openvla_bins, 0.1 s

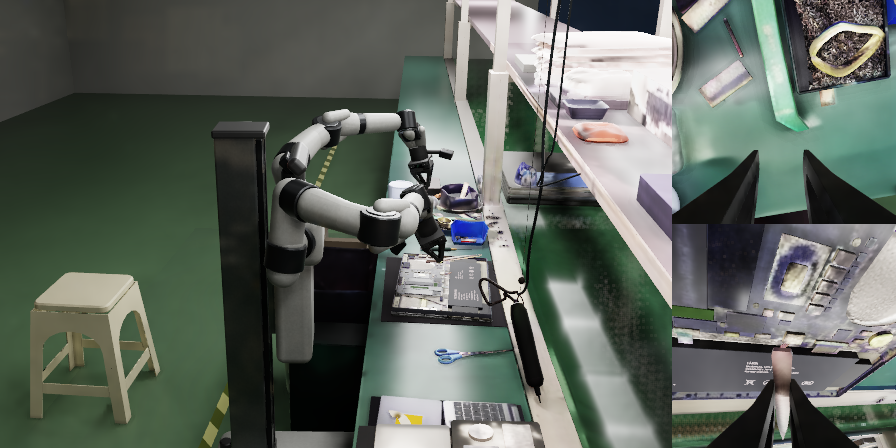R 276 89 1959, 40 79 47, -14 -45 88, 9. L 296 -128 2396, 26 93 27, -28 34 -90, 27. Base. Camera 832, 0 -94 -34

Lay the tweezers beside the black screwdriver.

130 125 138 130 131 129 1 128 128 128 128 128 128 78 128 128 128
